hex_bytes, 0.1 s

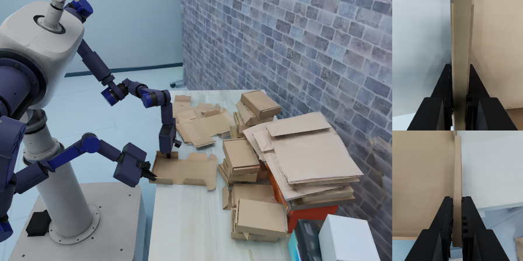R -170 828 758, 71 70 2, -9 13 -99, 6. L -119 847 907, -1 99 -11, -9 -11 -99, 6. Camera 867, 0 62 79, 100 0 0

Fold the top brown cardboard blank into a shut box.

80580C8037FA80881FFFF80D7FF7F2800800800FFF
